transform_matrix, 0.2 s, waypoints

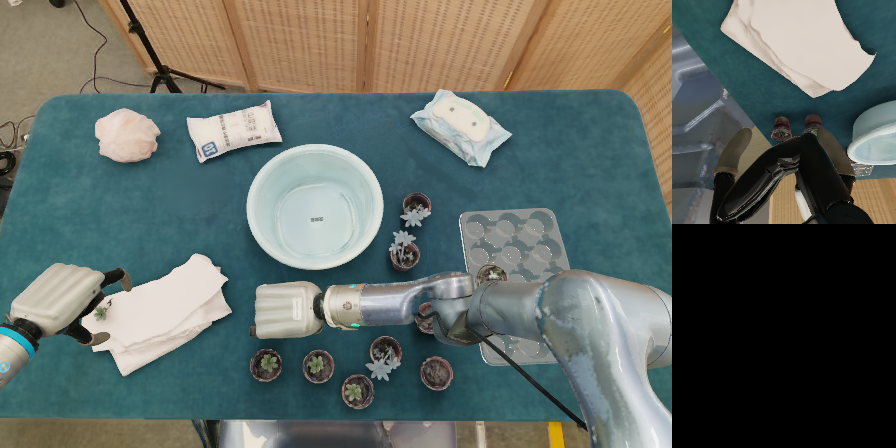R 330 60 104, -27 1 -96, 1 100 1, 66, tips -22 86 128, -36 141 144, -29 81 87, -42 78 75, -55 82 61. L 360 326 177, -18 -50 -85, 94 -33 0, 67, tips 33 81 127, 49 137 137, 46 76 89, 53 76 66, 69 76 56. Camera 209 -26 859, 37 0 -93, -6 -100 -2
right matrix: -0.963 0.012 -0.268 0.330 0.010 1.000 0.010 0.060 0.268 0.007 -0.963 0.104; gripper: 0.066; thumb: -0.022 0.086 0.128; index: -0.036 0.141 0.144; middle: -0.029 0.081 0.087; ring: -0.042 0.078 0.075; little: -0.055 0.082 0.061
left matrix: 0.279 0.943 -0.180 0.360 0.801 -0.332 -0.499 0.326 -0.530 -0.004 -0.848 0.177; gripper: 0.067; thumb: 0.033 0.081 0.127; index: 0.049 0.137 0.137; middle: 0.046 0.076 0.089; ring: 0.053 0.076 0.066; little: 0.069 0.076 0.056

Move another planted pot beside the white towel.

right matrix: -0.966 -0.002 -0.258 0.347 -0.002 1.000 0.002 0.077 0.258 0.002 -0.966 0.094; gripper: 0.073; thumb: -0.022 0.087 0.127; index: -0.036 0.140 0.144
left matrix: 0.277 0.945 -0.174 0.359 0.799 -0.328 -0.505 0.326 -0.534 0.001 -0.846 0.177; gripper: 0.073; thumb: 0.032 0.082 0.126; index: 0.049 0.136 0.137
